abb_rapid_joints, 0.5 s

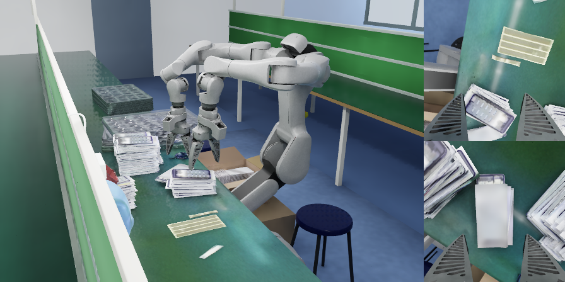R joints 9 -51 -104 -97 123 -76 -32, 453 -218 97, 0 0 -100, 62 -78 0, 119. L joints -17 48 98 -117 104 -78 21, 441 118 189, 4 -13 -99, 95 31 -1, 119. Camera 945 1632 867, -31 -89 -34, -94 33 0
T_ROB_R: MoveAbsJ [8.6,-51.3,-104.3,-97.0,123.1,-75.7,-31.8], vmax, fine, tool0;
T_ROB_R: g_MoveTo 119.0;
T_ROB_L: MoveAbsJ [-16.9,47.7,97.7,-116.7,103.7,-78.4,21.0], vmax, fine, tool0;
T_ROB_L: g_MoveTo 118.7;

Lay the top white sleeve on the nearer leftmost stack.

T_ROB_R: MoveAbsJ [4.8,-49.8,-106.8,-97.5,114.2,-70.8,-25.9], vmax, fine, tool0;
T_ROB_R: g_MoveTo 109.7;
T_ROB_L: MoveAbsJ [-16.9,47.8,97.7,-116.7,103.8,-78.4,21.0], vmax, fine, tool0;
T_ROB_L: g_MoveTo 118.6;
